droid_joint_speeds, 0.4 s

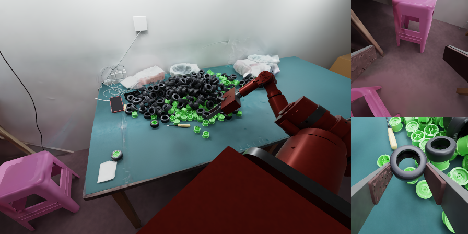R joints 106 -35 -64 -74 79 99 -46, 430 -586 74, 49 44 -76, 50 -85 -17, 44. L joints -79 -88 103 -102 17 43 -22, 548 409 -123, 76 2 -65, 2 -100 0, 94. Torso joints 576. Base. Head -42 42. Camera 96 -39 611, 55 -50 -67, -67 -74 0

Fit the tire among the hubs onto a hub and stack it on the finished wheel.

[0.02, 0.02, -0.13, 0.11, 0.03, -0.06, -0.83, 1.00, 0.00, 0.00, 0.00, 0.00, 0.00, 0.00, 0.00, 0.00, 0.000, 0.000, 0.000, 0.000, 0.00, 0.00]
